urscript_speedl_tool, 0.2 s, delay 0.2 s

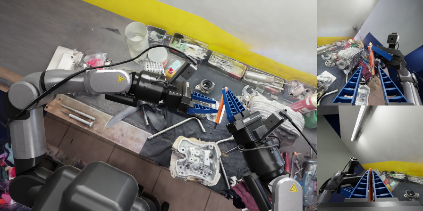R 191 609 213, -41 -8 91, 75 54 39, 10. L 158 651 188, 97 12 -22, -9 -67 -74, 45. Camera 1004, 0 96 28, 100 0 0

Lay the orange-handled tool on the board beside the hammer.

speedl(in_tool([0.000, 0.000, 0.000, 0.00, 0.00, 0.00]), a=5) # right
rq_move(255) # right
speedl(in_tool([0.005, 0.001, -0.002, 0.00, 0.00, 0.00]), a=5) # left
rq_move(140) # left
